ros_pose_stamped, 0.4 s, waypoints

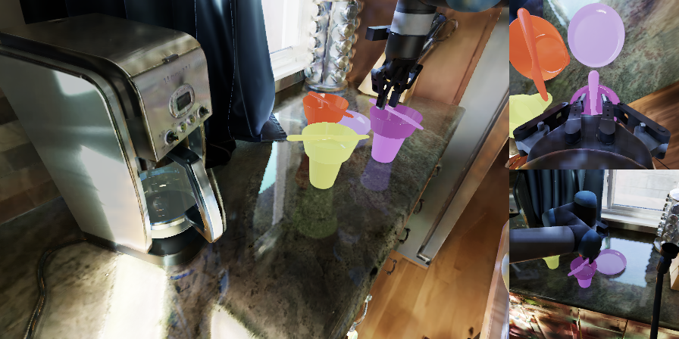R 455 -179 155, 0 0 -100, -44 -90 0, 31. Camera 260 529 431, 54 -59 -60, -74 -67 -1
pose: {position: {x: 0.4547, y: -0.1789, z: 0.1551}, orientation: {x: -0.974, y: 0.227, z: -0.001, w: 0.001}}
gripper: {position: 0.0308}

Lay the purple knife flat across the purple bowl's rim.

pose: {position: {x: 0.4547, y: -0.1789, z: 0.1671}, orientation: {x: -0.974, y: 0.229, z: 0.000, w: 0.002}}
gripper: {position: 0.0354}
